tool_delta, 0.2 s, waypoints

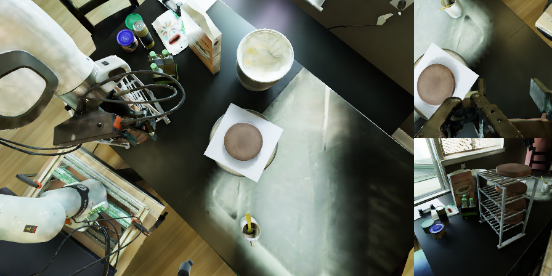R -187 512 53, 29 85 -43, -96 25 -14, 57. Camera 968, -4 99 11, 100 4 0

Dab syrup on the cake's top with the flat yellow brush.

R504471532499499493501
